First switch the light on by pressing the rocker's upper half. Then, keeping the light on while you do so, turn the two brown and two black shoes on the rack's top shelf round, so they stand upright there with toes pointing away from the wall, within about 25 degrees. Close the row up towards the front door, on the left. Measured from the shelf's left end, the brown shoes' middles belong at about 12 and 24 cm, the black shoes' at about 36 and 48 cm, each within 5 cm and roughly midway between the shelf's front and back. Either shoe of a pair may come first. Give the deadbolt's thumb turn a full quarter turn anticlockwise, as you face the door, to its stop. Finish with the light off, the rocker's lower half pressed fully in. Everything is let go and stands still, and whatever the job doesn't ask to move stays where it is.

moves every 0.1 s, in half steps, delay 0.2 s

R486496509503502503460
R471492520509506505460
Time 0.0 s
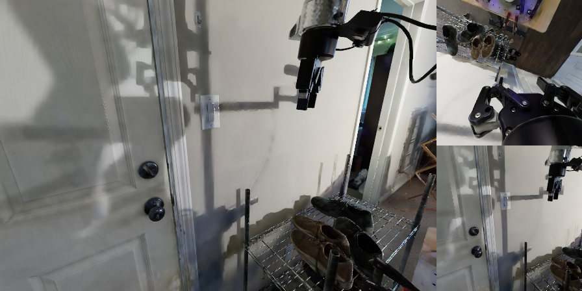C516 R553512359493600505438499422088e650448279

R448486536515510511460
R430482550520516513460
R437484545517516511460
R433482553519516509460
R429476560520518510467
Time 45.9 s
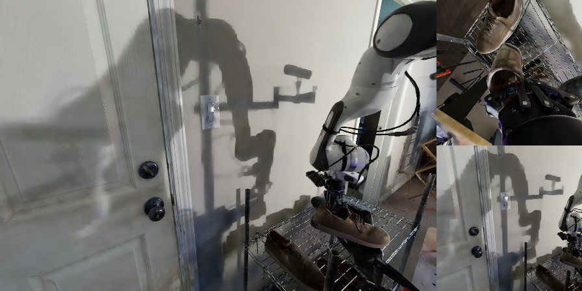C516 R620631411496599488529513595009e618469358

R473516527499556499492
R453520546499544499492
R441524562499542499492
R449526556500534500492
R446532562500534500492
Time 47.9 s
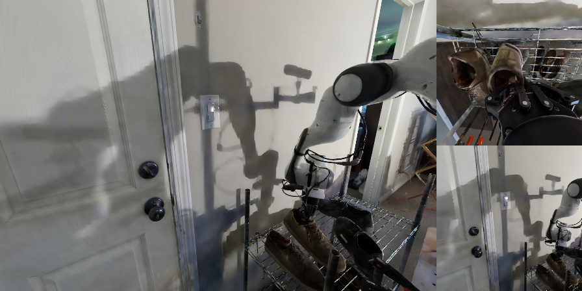C516 R602656428490599492587513548009e604495371

R500548506
R500542506
R502540504
R502540504
R503536503
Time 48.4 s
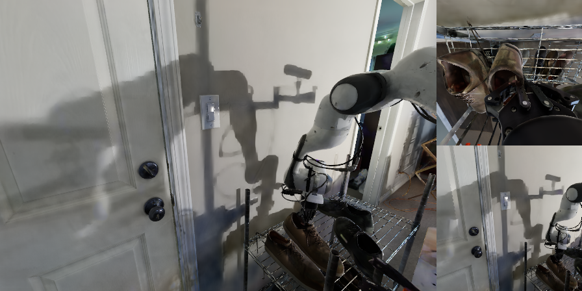C516 R602662428490599492587513548009e604501373

R503538503
R501540501
R501536501
R503532500
R504530498
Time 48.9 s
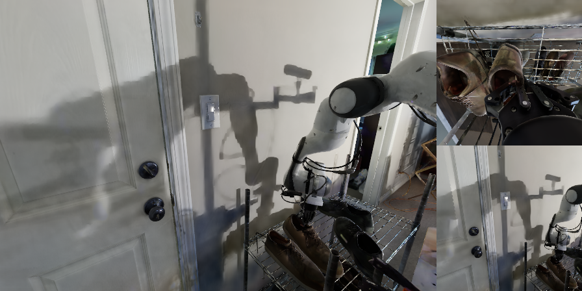C516 R602665429490599492587513548009e604503374

R504528498
R504528498
R504528498
R506526497503498503528
R506520497501498501528
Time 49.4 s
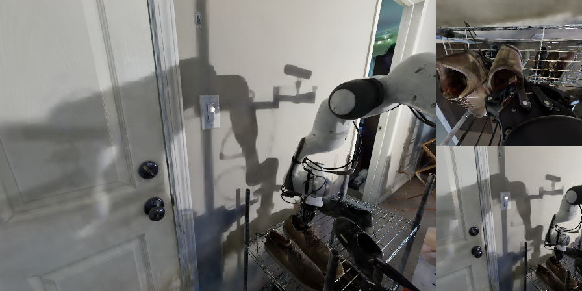C516 R602666429489599492587513548009e604504374

R505514494500498500528
R504506498500500500516
R497496503
R495492506
R496490504
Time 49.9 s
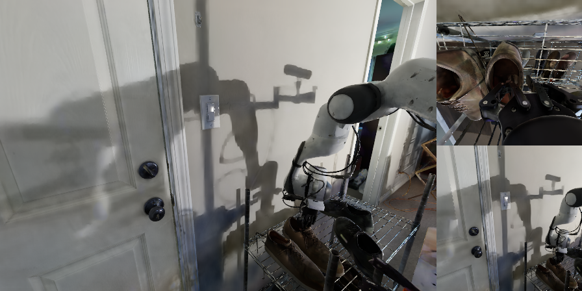C516 R603670428489599493586514549037e604507375

R497492500
R499494499
R498494496
R498494496
R498494496
R500494497
R500494497
R500494497
R500494497
R501494496
R500496494
R501496493
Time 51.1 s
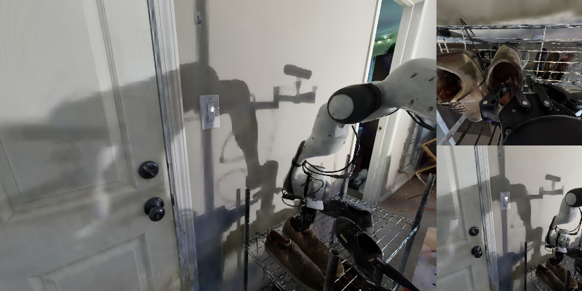C516 R602669429488599494586513549037e604507375

R501498493
R501498493
R500498494
hold
hold
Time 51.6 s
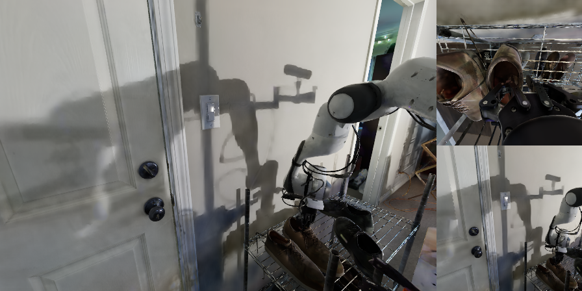C516 R602669429488599493586514549037e604506375

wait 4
R503482503
R506462503
R512422505
R516390506
R531362501500504497500
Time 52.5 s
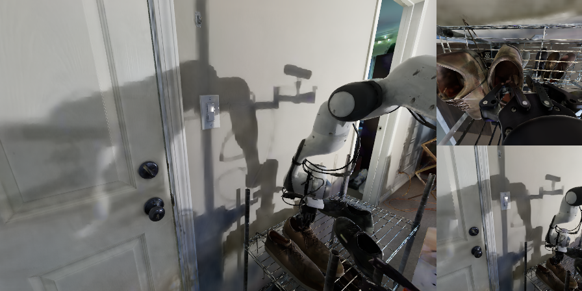C516 R602666429488599493586514549037e605504374

R542348495500508497500
R566384479500518494540
R583426465500528492540
R590464458500530492540
R597494459501534490537
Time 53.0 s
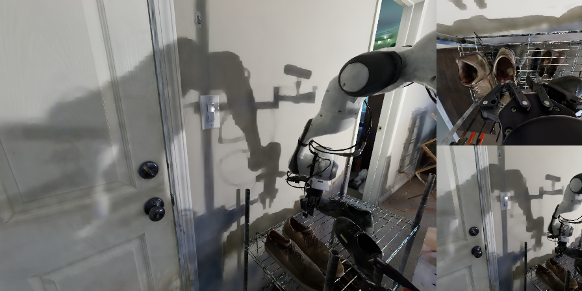C516 R606646431487599495588514545037e605488368

R598508467502536489524
R594512474504536490511
R592510479504536490500
R594508480505538491500
R590508482505536491500
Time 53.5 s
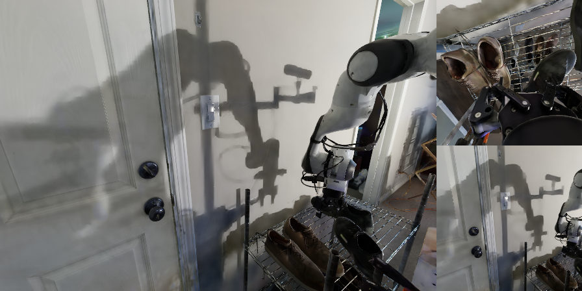C516 R624643421491600496597510523088e610482366

R593508481502536491500
R590508482502536491500
R584508485502534491500
R565508494504524493500
R558508496504522493500
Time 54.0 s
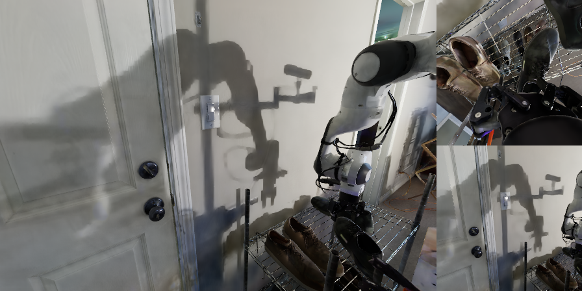C516 R640644415494600498600506500088e615482367

R551508500504518493500e505514510
R547510499501518493500e502514510
R545510501501514493500
R541512502501512493500
R536514503501510493500
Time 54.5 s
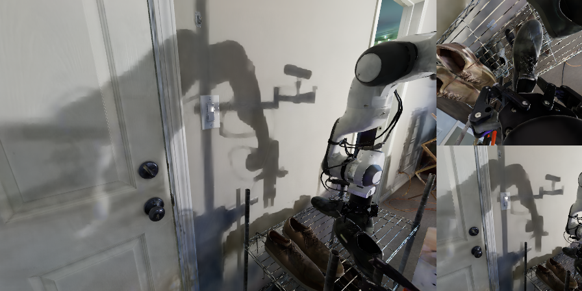C516 R649644411496600500599504486088e619482368

R534514504501508493500
R536514505501508493500
R538516505501508493500
R537516507501508493500
R532516510501506493500
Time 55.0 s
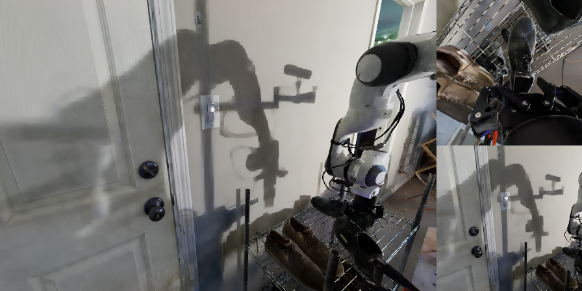C516 R652644410497600499598503481088e619481368

R526516510501504493500
R522516512501502493500
R519516512501502493500
R519516512501502493500
R517516511
